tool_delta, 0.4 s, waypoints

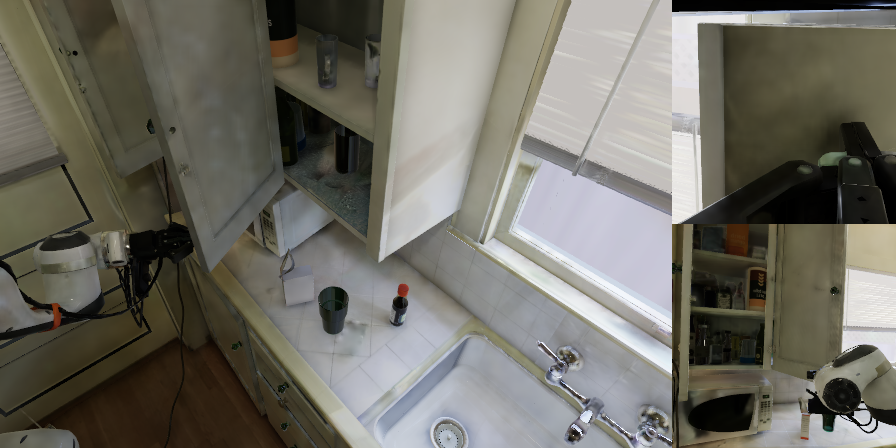R -317 700 713, 95 11 30, -31 1 95, 0. Camera 1098, 0 68 74, 100 0 0

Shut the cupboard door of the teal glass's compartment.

R495443554502497501500
